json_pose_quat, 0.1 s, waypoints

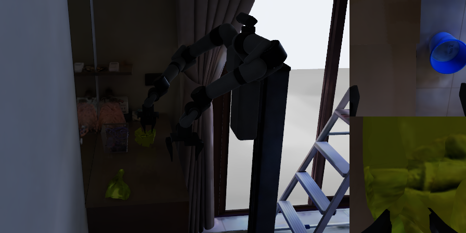R 424 -97 91, 0 0 -100, 100 -6 0, 28. L 309 357 162, 2 1 -100, -100 -1 -2, 89. Camera 489 1737 836, -10 -93 -34, -99 10 0
{"right": {"position": [0.424, -0.097, 0.091], "rotation": [0.001, 0.728, 0.686, 0.001], "gripper": 0.028}, "left": {"position": [0.309, 0.357, 0.162], "rotation": [0.011, -0.711, 0.703, -0.001], "gripper": 0.089}}

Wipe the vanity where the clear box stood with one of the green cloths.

{"right": {"position": [0.426, -0.071, 0.087], "rotation": [0.001, 0.723, 0.690, -0.001], "gripper": 0.025}, "left": {"position": [0.309, 0.356, 0.162], "rotation": [0.012, -0.712, 0.702, -0.003]}}
